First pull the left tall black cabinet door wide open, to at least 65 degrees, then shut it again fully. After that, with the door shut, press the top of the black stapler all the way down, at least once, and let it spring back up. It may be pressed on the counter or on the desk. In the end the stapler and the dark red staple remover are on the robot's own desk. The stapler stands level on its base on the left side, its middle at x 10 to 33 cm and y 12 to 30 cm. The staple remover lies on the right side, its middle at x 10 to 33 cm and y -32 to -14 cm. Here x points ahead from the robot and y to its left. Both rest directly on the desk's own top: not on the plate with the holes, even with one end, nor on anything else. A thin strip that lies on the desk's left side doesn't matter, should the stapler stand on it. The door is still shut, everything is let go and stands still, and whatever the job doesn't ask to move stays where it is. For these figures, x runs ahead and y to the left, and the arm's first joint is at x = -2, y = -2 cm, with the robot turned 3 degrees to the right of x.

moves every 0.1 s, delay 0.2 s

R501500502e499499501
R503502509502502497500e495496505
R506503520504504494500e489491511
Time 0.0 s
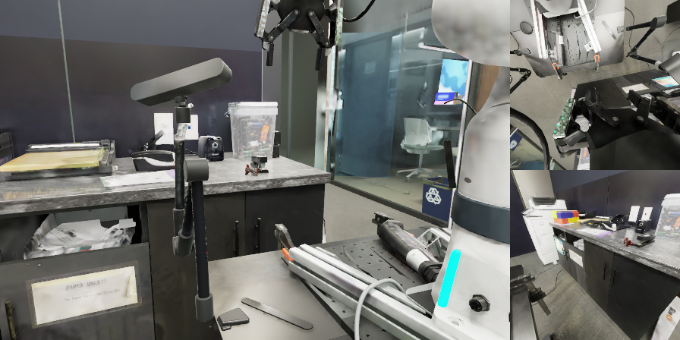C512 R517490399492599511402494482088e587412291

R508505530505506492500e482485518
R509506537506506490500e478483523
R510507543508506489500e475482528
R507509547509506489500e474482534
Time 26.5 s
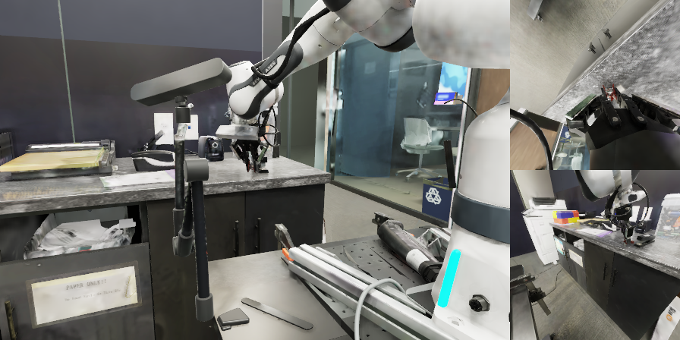C512 R498556523512595529408500538026e556454412

R503450487
R503471492
R501490496
R499504499
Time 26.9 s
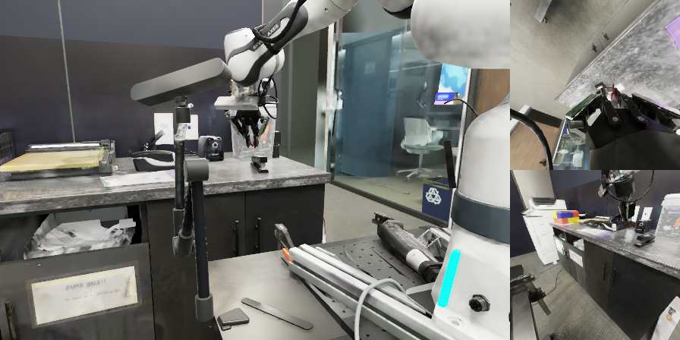C512 R498535519512595529408500539026e560441407

hold
R500494501
R500495500
hold
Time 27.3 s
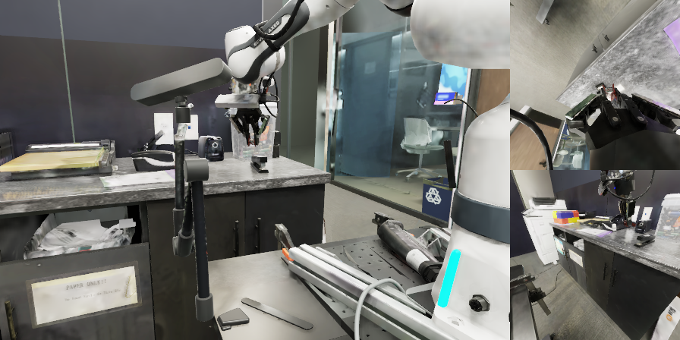C512 R499535518512595529408500538026e560440406

hold
hold
hold
hold
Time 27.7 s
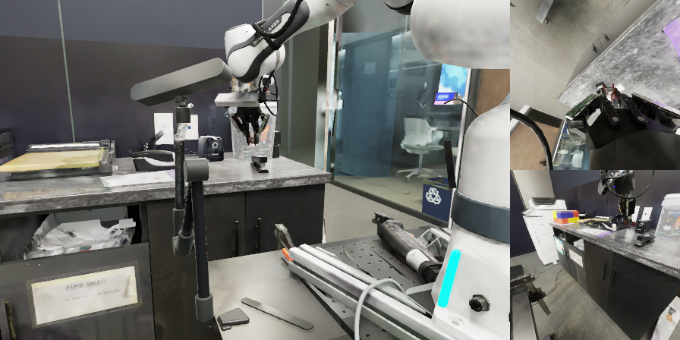C512 R499534518512595529408500538026e561439406

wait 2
R500499499e501498499
R502495496500502502490e505493497
R504489491499503505490e511486493
R507482485499504507490e518478489
R510479479499505508490e522472484
R512478473499507509490e523468479
R515479467498508509490e523466473
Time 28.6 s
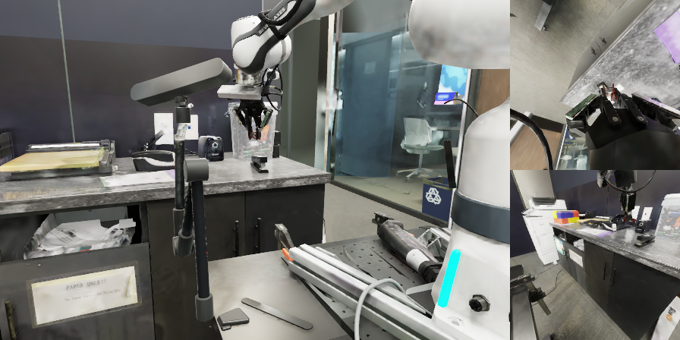C512 R500529514507596527410494544026e565433402

R519480462498509508490e522464467
R521485457498510508490e519464462
R525492452498512507490e514464457
R531501448498514504490e508467453
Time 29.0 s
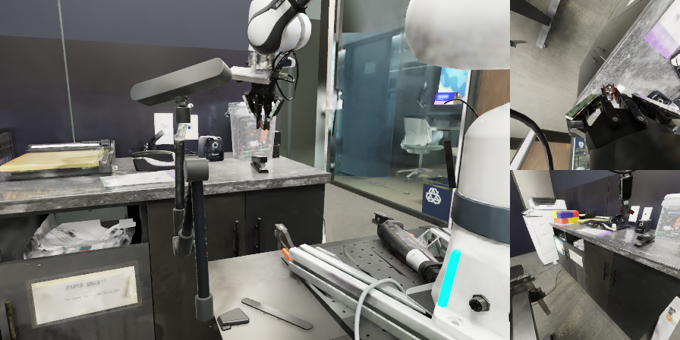C512 R507520501499597525418485556026e573419391

R537509445498515502490e500470451
R542519442497516500490e493474451
R550527441497518499490e485479452
R555533441497520497490e479484456
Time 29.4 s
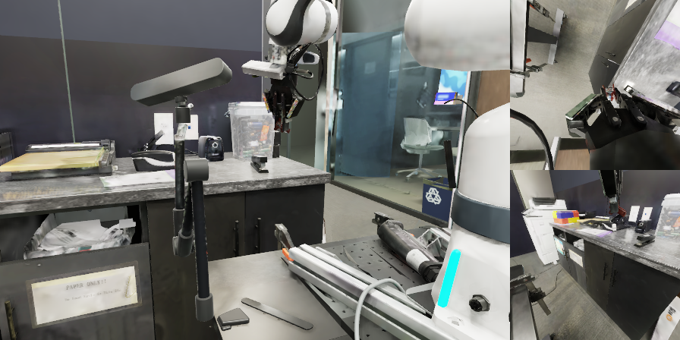C512 R522522479499598521433484573026e574407372

R561537440497521495490e472489460
R565538439497521493490e469494466
R566536440498521493490e467498473
R571536438498522491490e464501478
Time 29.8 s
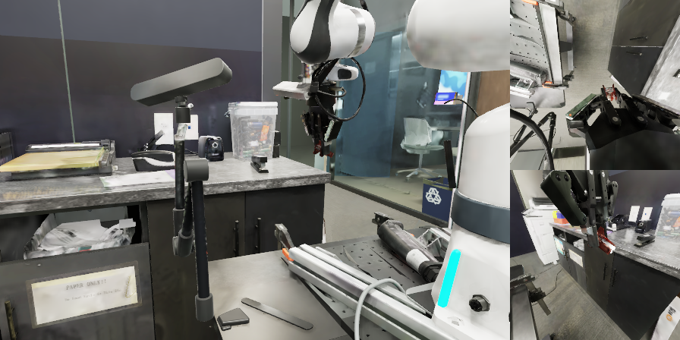C512 R546536454510598514458491590026e566400355

R565531440498519491490e465504483
R550522451499516493490e471505490
R543515459499513494490e477505494
R532511469499509495490e484504497
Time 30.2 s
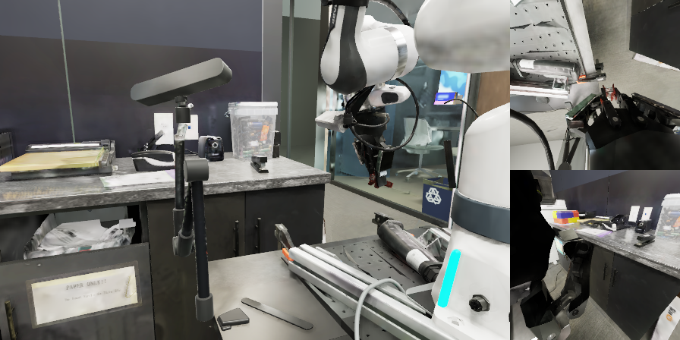C512 R574549428525597505487498599026e553401347

R516506482499505497490e490503499
R504502495e496501500
hold
R498501500
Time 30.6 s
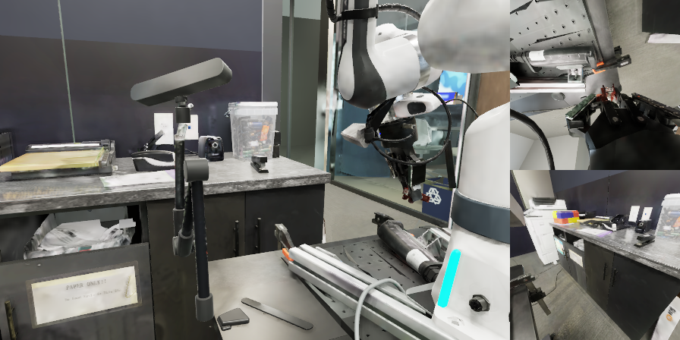C512 R586553417531595500500500600026e547402345

hold
hold
hold
hold
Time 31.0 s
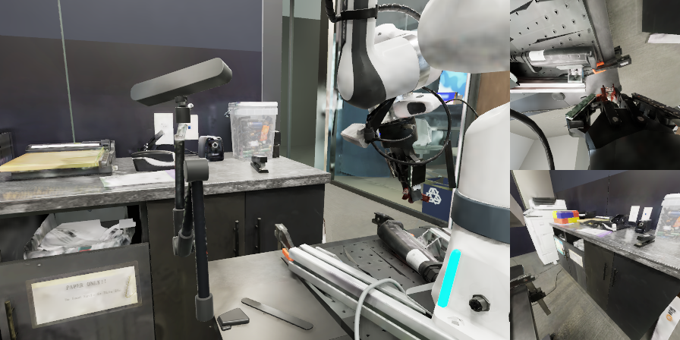C512 R586553417531595500500500600026e546402345

hold
R509509501
R518518502
R523524504
R521524505
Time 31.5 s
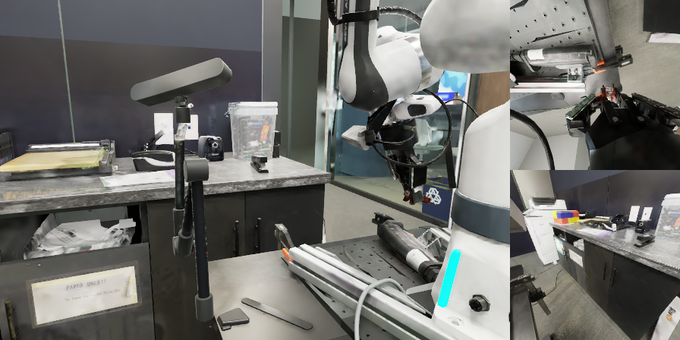C512 R588555417532595500499500600026e547403348

R512516503
R509518502e495511527
R507518501
R507518501
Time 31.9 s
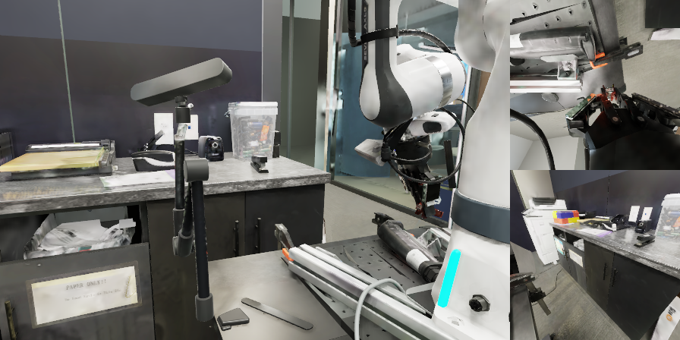C512 R595562418531595500500500600026e551405363

R504511501
R501510501
R501509500
R502510499
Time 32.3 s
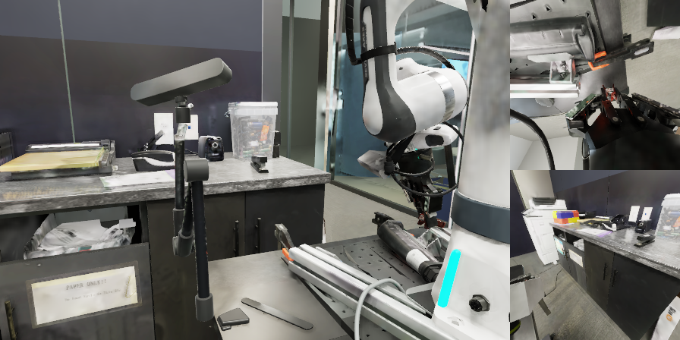C512 R597568419531595500500500600026e550409371

R502508500
R501508500
R501506500
R501506499
